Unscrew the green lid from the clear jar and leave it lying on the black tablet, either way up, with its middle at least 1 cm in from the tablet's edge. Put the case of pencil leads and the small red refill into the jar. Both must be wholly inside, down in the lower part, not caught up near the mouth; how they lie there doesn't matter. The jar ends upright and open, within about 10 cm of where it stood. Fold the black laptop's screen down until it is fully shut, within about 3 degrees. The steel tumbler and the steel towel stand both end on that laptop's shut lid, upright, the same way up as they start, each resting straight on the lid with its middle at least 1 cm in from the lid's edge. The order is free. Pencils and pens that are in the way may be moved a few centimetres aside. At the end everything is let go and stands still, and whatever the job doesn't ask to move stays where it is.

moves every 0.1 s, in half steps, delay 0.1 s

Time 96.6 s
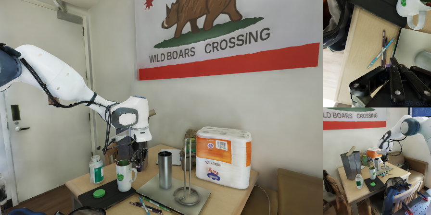C506 R474595427495599509540494592000e390488351

R552558520507500525500
R547566523507500525500
R549574523508500528500
R539560524508498523500
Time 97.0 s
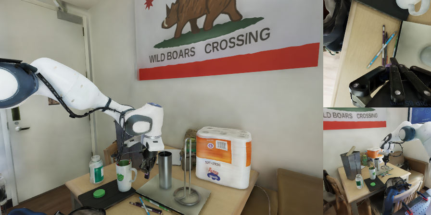C506 R482603425486598511543496590000e400498353

R537570524509498519500
R530576524507498519500
R526582525507498519500
R520568525507498517500
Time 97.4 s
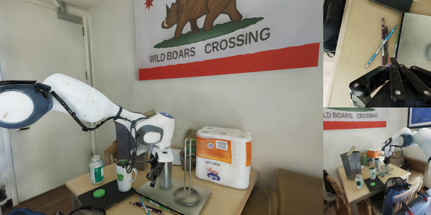C506 R488613424479597512545499589000e407510354

R516564524508496515500
R510556524509496513500
R503548524509496513500
R499542523507496512500
